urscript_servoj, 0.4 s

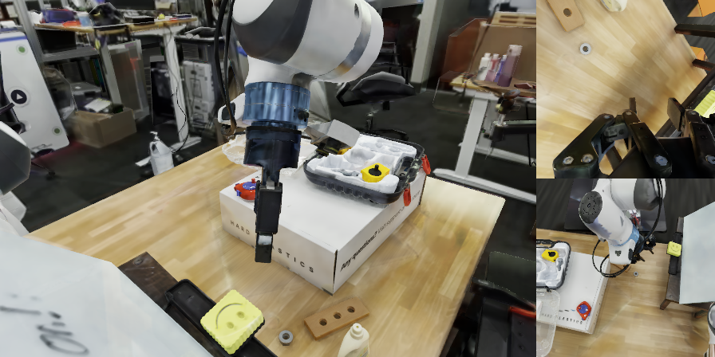R joints 3 8 5 -130 36 126 -50, 479 160 221, -16 47 -87, -50 72 48, 38. Camera 276 455 538, 47 -73 -50, -85 -53 -3
servoj([0.0474, 0.1348, 0.0799, -2.2744, 0.6320, 2.1974, -0.8791])
rq_move(141)

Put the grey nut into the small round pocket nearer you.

servoj([0.1449, 0.0990, 0.0765, -2.4491, 0.2986, 2.5228, -0.4506])
rq_move(126)
